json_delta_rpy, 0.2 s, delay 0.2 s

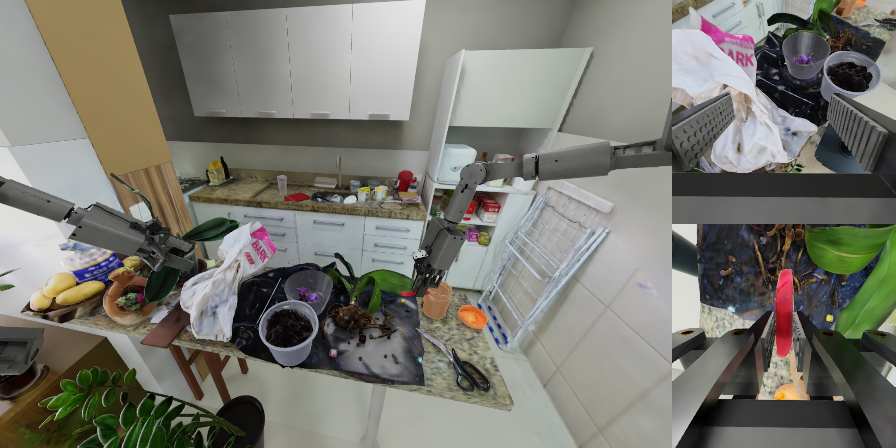R 521 -237 145, -2 18 -98, 100 4 -1, 15. L 508 347 262, 36 -61 -71, -86 -51 -1, 79. Base. Camera 51 -2 594, 88 -1 -47, -1 -100 1

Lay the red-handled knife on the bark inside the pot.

{"right": {"position": {"x": -4.0, "y": 78.0, "z": 6.5}, "rotation": {"roll": 0.6, "pitch": -0.3, "yaw": 0.9}, "grip": 0.00}, "left": {"grip": 1.00}}
